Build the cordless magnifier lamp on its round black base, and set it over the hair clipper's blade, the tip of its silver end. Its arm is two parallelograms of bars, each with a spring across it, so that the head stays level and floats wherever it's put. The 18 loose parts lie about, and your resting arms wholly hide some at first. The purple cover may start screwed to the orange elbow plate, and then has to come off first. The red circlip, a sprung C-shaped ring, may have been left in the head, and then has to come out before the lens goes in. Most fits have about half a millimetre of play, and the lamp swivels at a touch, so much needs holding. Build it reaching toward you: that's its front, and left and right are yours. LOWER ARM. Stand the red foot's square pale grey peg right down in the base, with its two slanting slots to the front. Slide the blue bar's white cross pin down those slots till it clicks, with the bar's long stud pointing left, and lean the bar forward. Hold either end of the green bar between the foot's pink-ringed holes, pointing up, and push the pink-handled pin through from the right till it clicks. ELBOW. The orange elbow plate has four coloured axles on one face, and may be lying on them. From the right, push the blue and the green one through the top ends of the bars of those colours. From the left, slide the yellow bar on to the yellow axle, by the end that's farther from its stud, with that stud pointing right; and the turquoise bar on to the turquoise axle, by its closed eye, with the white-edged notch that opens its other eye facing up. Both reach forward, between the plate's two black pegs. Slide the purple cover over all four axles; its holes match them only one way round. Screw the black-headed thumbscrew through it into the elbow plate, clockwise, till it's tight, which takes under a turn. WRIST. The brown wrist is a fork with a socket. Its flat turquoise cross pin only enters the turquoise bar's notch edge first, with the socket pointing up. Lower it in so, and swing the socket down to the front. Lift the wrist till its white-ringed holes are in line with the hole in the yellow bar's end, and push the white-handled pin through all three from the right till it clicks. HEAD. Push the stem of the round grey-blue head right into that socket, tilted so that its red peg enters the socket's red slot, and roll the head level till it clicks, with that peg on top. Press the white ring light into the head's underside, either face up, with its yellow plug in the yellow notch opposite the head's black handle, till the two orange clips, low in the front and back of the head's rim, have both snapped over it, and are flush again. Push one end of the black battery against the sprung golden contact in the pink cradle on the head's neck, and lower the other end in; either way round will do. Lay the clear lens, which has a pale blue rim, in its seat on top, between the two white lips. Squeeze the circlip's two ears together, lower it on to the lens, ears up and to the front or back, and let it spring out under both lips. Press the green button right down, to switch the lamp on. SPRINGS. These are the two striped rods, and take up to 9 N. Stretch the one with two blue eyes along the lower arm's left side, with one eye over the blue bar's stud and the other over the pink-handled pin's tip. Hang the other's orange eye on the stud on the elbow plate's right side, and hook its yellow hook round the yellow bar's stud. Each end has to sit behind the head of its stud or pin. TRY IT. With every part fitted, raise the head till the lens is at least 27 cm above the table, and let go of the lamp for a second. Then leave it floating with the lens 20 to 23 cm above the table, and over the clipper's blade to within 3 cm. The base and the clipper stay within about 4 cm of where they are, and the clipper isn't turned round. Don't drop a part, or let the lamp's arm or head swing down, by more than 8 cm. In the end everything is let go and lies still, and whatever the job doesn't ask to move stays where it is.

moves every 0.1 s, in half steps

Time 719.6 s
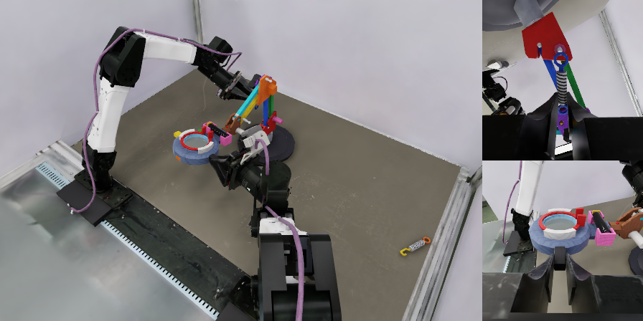C547 R483643387431490572570517569016 L506653464577554465561455565012

L502508502
L502508502
L502508502
L502508502
L502508502
L502508502
L502508502
L500508502
L502508502
L504506499
L507504493498498502490
L510506490497496504490
L513506488
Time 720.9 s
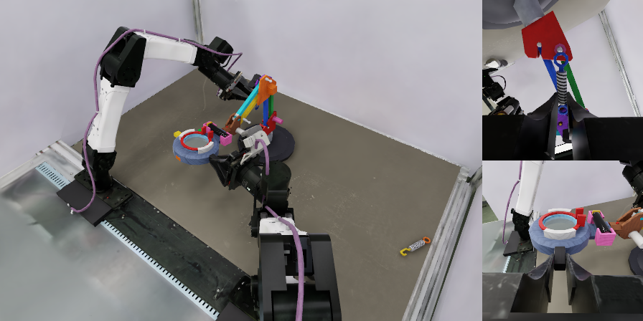C547 R483643387431490572570517569016 L507653463577554465561457566012

L510508490
L505508495
L500510500
L498512500
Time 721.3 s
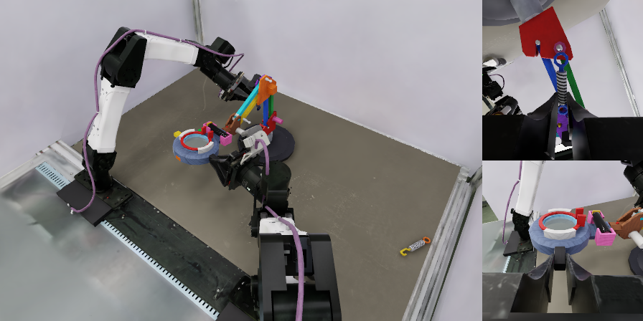C547 R483643387431490572570517569016 L508652462577553464561457567012

L498512500
L498512500
L498508500
hold
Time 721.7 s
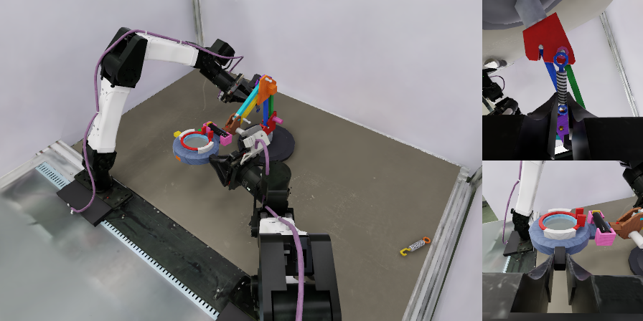C547 R483643387431490572570517569016 L508654462576554465561458567012

hold
L500494500
L500492498
L500492498
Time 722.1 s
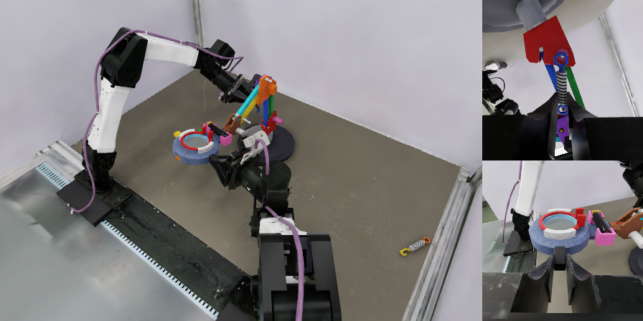C547 R483643387431490572570517569016 L508655462576555466561458567012

L498492498
L498492500
L498492500
L500490500
L500492500
L500492500
L500496500
hold
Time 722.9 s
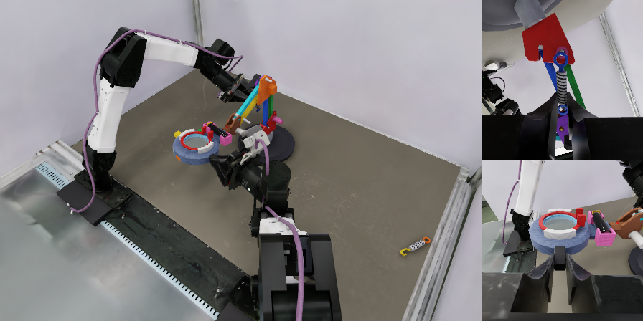C547 R483643388431490572570517569016 L508654462576555466561457567012

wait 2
L502498498
L502496498
L505496495
L509496494
L512496492
L512496492
L509498496
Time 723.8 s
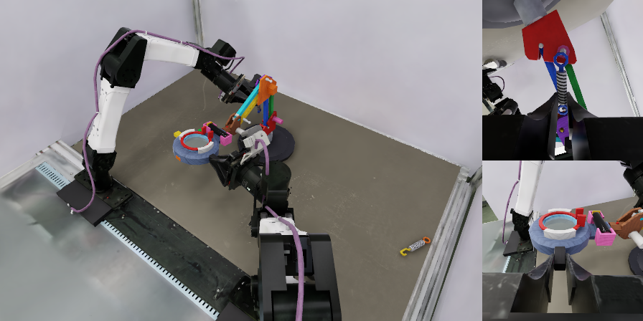C547 R483643388431490572570517569016 L509654460576555465561458567012

L506498499
L506498501
L504498501
L504500501
L504500501
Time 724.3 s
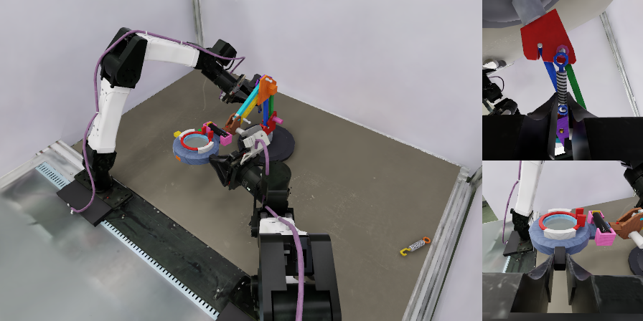C547 R483643388431490572570517569016 L509654460576555465561458567012

hold
hold
hold
hold
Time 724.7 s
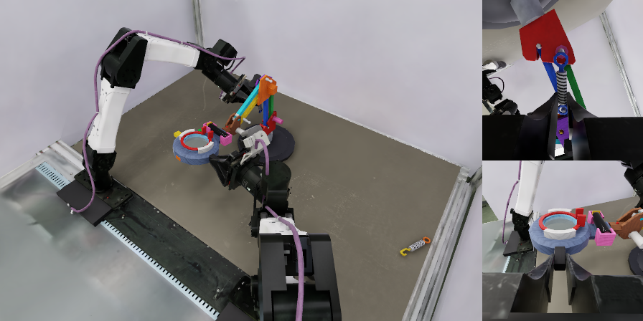C547 R483643388431490572570517569016 L510654460576555466561457567012

hold
L500500500
L502500498
L505500497
L505500495
L504502501
L501504504
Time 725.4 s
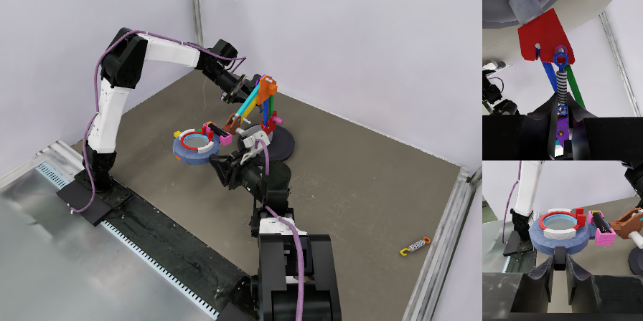C547 R483643388431490572570517569016 L510654460576555466561457567012

L500508508498500500490
L500508508
L500512508
L502514511
L502516511496500497490
L502520511
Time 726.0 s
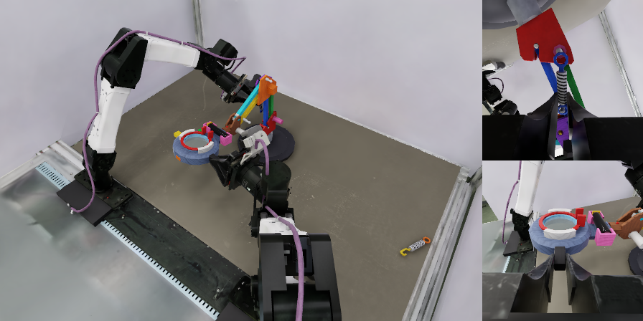C547 R483643388431490572570517569016 L510653460577554466560456566012

L500520510
L498522508494500501490
L498522508494500501490
L498522508492500500490
L496524507491500502490
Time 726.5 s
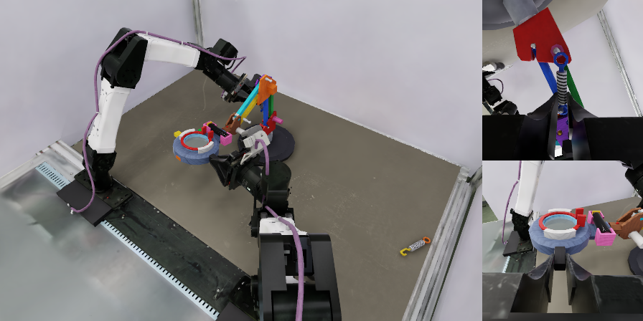C547 R483643388431490572570517569016 L511653461578554467560455566012

L499522506491500502490
L500522502493502503490
L498518500493502503490
L498514502
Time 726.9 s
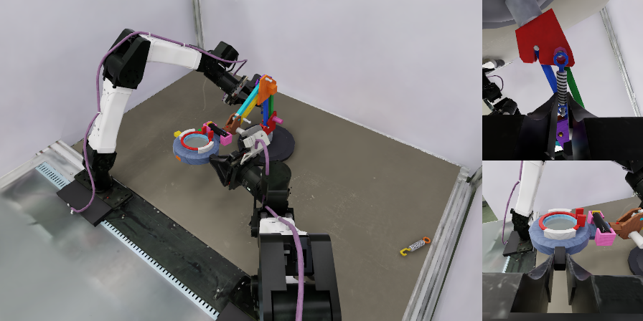C547 R483643388431490572570517569016 L511655460577552463561457567012

L499510506
L499510506
L499508506
L499506504
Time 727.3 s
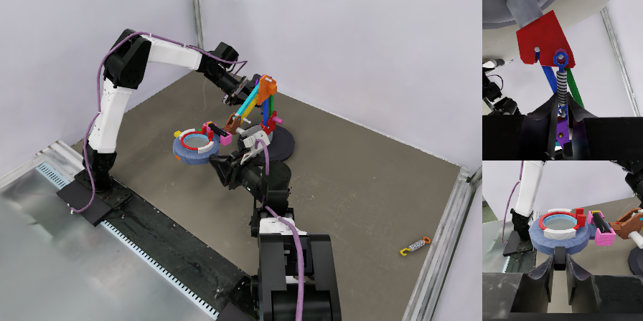C547 R483643388431490572570517569016 L511655460577552463561457567012

L499506504
L497506504
L499504504
L499504504
L499504504
